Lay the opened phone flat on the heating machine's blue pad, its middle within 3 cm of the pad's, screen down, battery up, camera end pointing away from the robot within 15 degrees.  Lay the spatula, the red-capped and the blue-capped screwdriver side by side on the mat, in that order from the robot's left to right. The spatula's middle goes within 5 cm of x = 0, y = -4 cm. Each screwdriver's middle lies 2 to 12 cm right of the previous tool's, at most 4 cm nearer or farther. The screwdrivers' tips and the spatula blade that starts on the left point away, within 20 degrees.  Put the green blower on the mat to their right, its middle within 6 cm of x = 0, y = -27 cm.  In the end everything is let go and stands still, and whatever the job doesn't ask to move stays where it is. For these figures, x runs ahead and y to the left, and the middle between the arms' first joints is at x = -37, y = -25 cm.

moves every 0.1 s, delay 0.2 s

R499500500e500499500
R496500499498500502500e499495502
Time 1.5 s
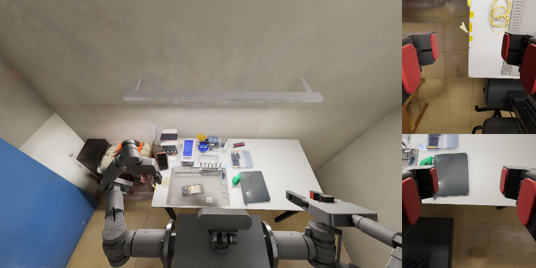C551 R629711316499582557600502499106e674661221 L410771361500600500600500494106e372708331

R490500499496500503500e497491504
R485500499495501505500e495485506
R480500499494501506500e494482507
R475499499492501507500e492477510
R470499500490501508500e490473515
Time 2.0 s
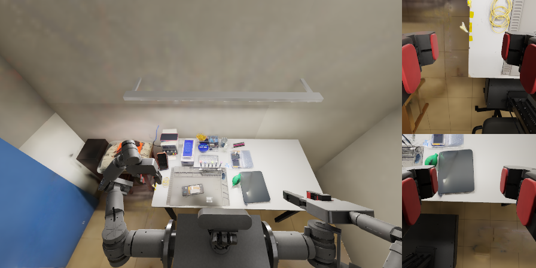C551 R623711315494585552600508498106e673656224 L410771361500600500600500494106e372708331

R467499502489502509500e489471519
R463499504488502510500e488470523
R459499507487503511500e487469528
R456499510486504511500e485469533
R454500513486504511500e483470539
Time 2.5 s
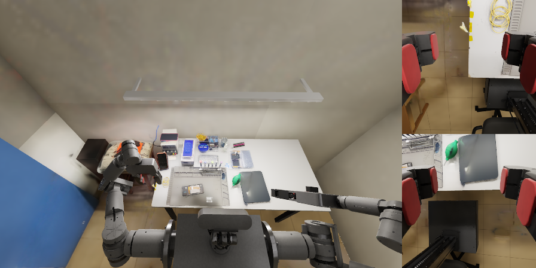C551 R604710317480591535597524493106e667642235 L410771361500600500600500494106e372708331

R451501516485505512500e483473544
R448503520484506512500e481476551
R447507524483506512500e480480556
R446511526483507512500e479486560
R445514528483508512500e479493563
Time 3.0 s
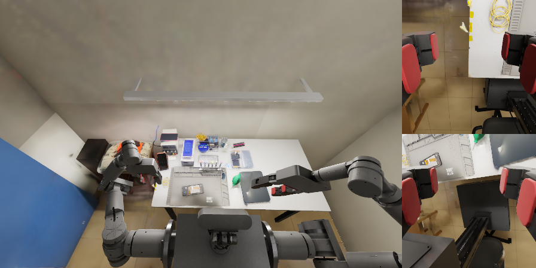C551 R574712328459591511587542474106e657629261 L410771361500600500600500494106e372708331

R444519530482509511500e477500566
R443524532481510511500e476507568
R444530531481510510500e476515567
R445535530482510510500e476523565
R445539528482511509500e476530561
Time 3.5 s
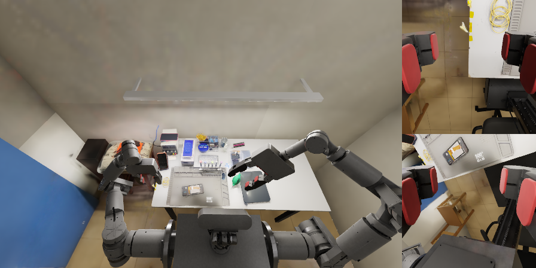C551 R547721343443582494572547449106e647630291 L410771361500600500600500494106e372708331

R447543526481511509500e476536558
R449547523481511508500e475542554
R452550519482511507500e477546547
R453551516483512506500e478549540
R456552512483511505500e479550534
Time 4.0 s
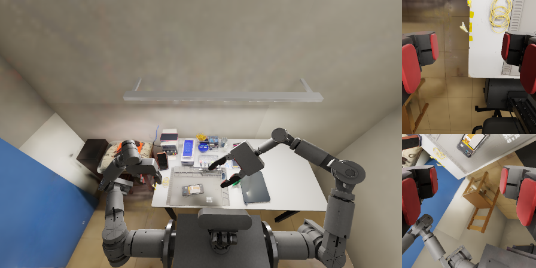C551 R519742357428567482553537423106e635648319 L410771361500600500600500494106e372708331

R459551508484511505500e479551529
R463550504485511504500e481550522
R467548502485510504500e482548517
R471545499486509503500e482546513
R475541497488508502500e485541509
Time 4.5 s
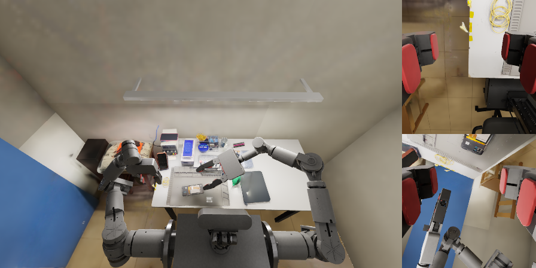C551 R497766361418553481533517407106e626672334 L410771361500600500600500494106e372708331

R479537496490507501500e487536505
R483531496491506501500e489531503
R487525497493505501500e491525502
R492519498495504501500e494518501
R496512499497502500500e497511500
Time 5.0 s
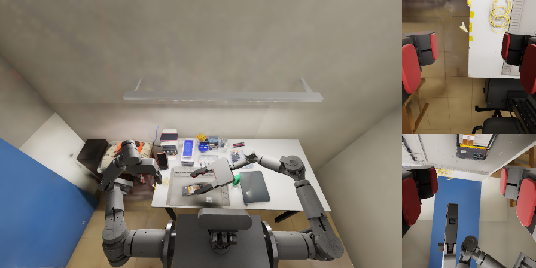C551 R486783359414547482522502402106e619688337 L410771361500600500600500494106e372708331

R500506500e499505500
R502504501
R503503501
R503503502
R503503501
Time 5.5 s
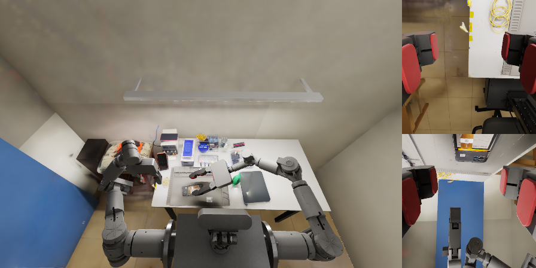C551 R484785359413546482520500402106e618693338 L410771361500600500600500494106e372708331

R502502500
R501502501
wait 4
R497506499499500502500e498511500
R491521494498500506500e493535497
R488533489498500509500e490552493
R491529488498500507500e491544492
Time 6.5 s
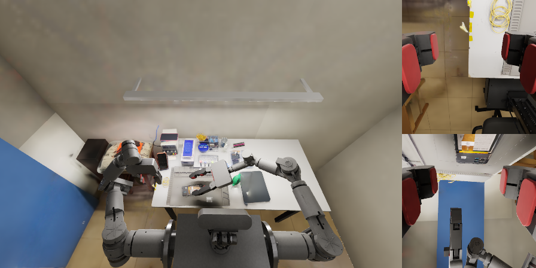C551 R483792359411541482519500402106e616699337 L410771361500600500600500494106e372708331

R496514492499500503500e496520496
R499503498
hold
hold
hold
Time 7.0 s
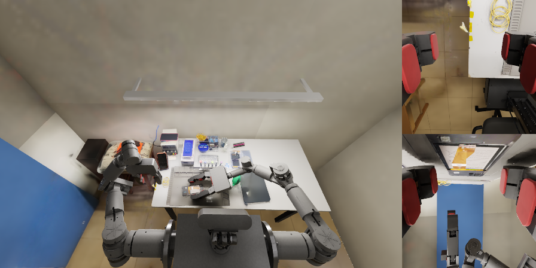C551 R481797356409537482519499402106e614710335 L410771361500600500600500494106e372708331

R500501500
R500502500
R500502500
hold
R500502499
R500502500
R500502500
R500500500
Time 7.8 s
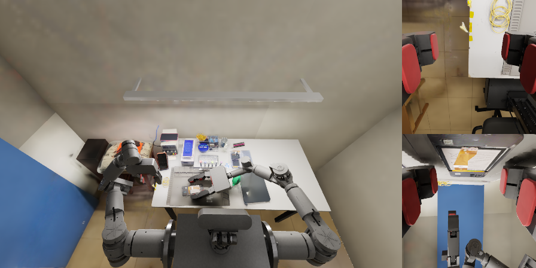C551 R481798356409537482519499402106e614711335 L410771361500600500600500494106e372708331

hold
hold
hold
R500500500500500500460
R500499500500500500460
R500499500500500500460
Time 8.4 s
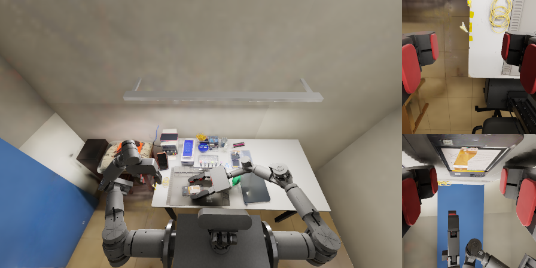C551 R481798356409537482519499402076e614711335 L410771361500600500600500494106e372708331

R500500500499500500460
R500500500499500500460
R500499500500500500460
R500500500500500500460
hold
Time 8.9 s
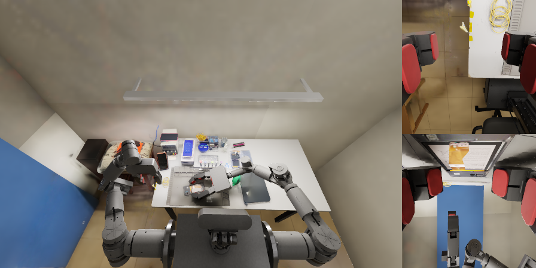C551 R481798356409537482519499402058e613711335 L410771361500600500600500494106e372708331

hold
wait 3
R500498500
R500496500
R500491500
R500487501
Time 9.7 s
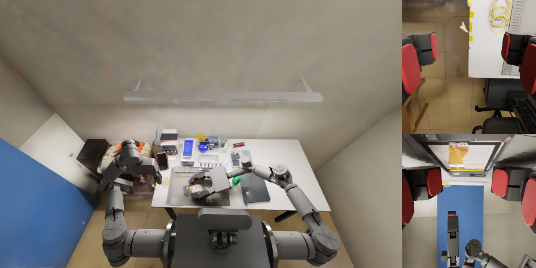C551 R481798356409537481520499402057e615709335 L410771361500600500600500494106e372708331

R500475504500503500490
R500465506500505500490
R501456511501509500490
R501452516501513500490
R502450518500516500490
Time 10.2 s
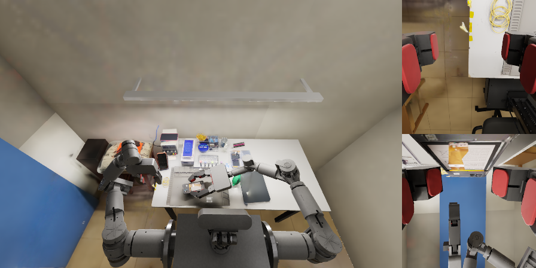C551 R481783357408537488513499401057e622697336 L410771361500600500600500494106e372708331

R501451520500517500490
R501452521500518500490
R501453522501519500490
R502473513501511500490
R502492505500503500490
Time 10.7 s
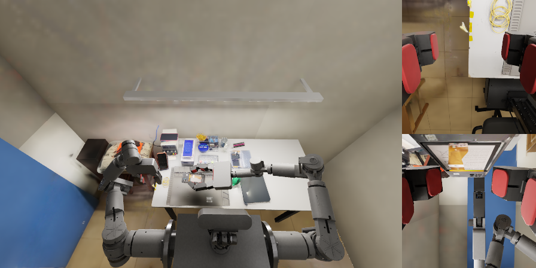C551 R481758366409537516482498402057e635679334 L410771361500600500600500494106e372708331

hold
hold
hold
hold
R496500504501501500490e498503501
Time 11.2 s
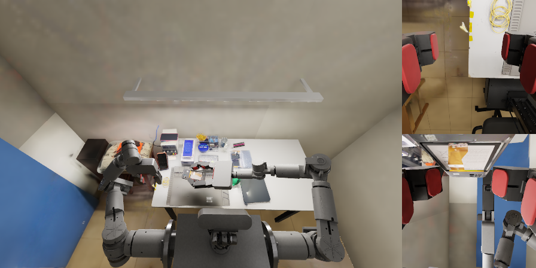C551 R482756366409537518480499402056e636677333 L410771361500600500600500494106e372708331

R487498515503503501490e491509504
R475494530506505502490e482517507
R465489542508508502490e473524509
R459484553509511503490e465530509
R458480561508515505490e460537507
R463478567507519506490e455541503
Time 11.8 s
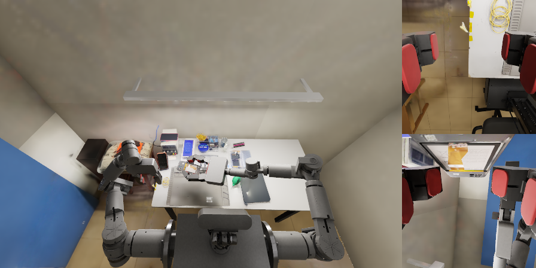C551 R468751385411531533468509406056e627687335 L410771361500600500600500494106e372708331

R473479570505522506490e452543498
R487487569501524505490e452543492
R502500564496526504490e453540487
R516515554493526503490e454536483
R526529541491525501490e459531481
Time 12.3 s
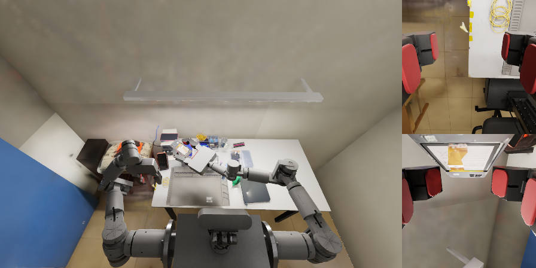C551 R459743422430522568432509427056e604706334 L410771361500600500600500494106e372708331

R531538528489522499490e464526480
R530539514489518499490e471520482
R525534505491514499490e479514486
R515522501495508499490e487507491
R505508500498503499490e495503497
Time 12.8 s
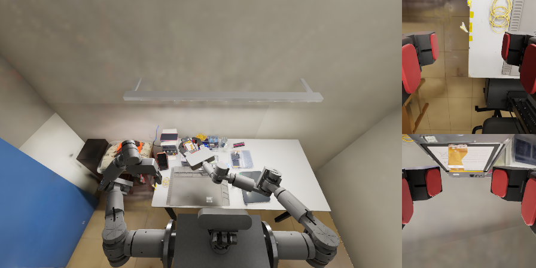C551 R475761436460536584410499457056e588719327 L410771361500600500600500494106e372708331

hold
hold
hold
hold
R499506501e501505498
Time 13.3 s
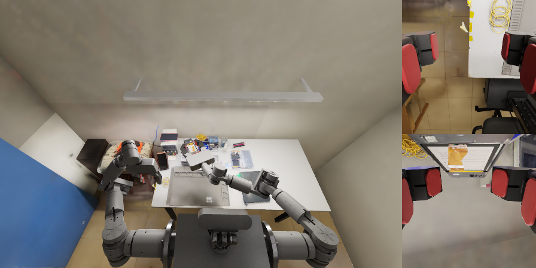C551 R476764435462538584409498460056e584721325 L410771361500600500600500494106e372708331

R496520503500498500490e499513493
R495523502e500515493
R498513500e500508496
R499503500
hold
hold
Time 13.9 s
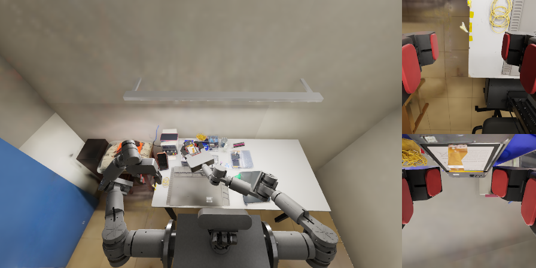C551 R474770436461538584409499458056e584725323 L410771361500600500600500494106e372708331

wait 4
R500501500
R500502500
R500502500
R500502500
R500502500
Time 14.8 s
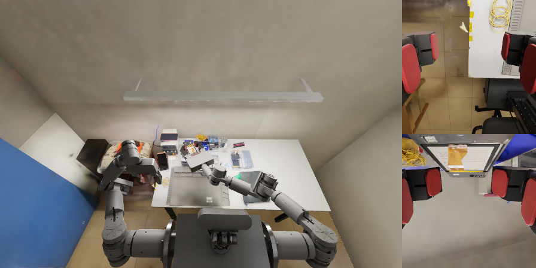C551 R474771436460538584409499458056e584725322 L410771361500600500600500494106e372708331

R500503500
R500503500
R500503500
R500502500
R500502500
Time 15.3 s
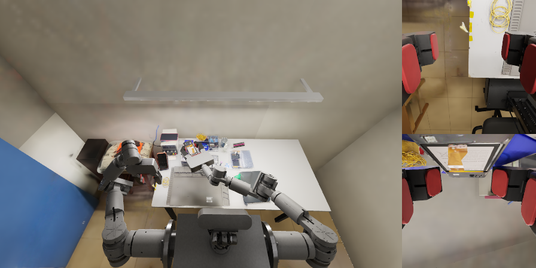C551 R474772436461538584409499458056e583726322 L410771361500600500600500494106e372708331

R500503500e501506497
R500503500e500507497
R500503500
R500500500
R500500500
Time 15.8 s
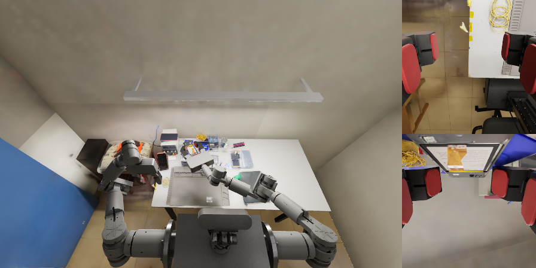C551 R474772437460537584409499458055e583727321 L410771361500600500600500494106e372708331

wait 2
R500500500500500500540
R500499500500500500540
R500499500500500500540
R500499500500500500518
R501499500500500500529
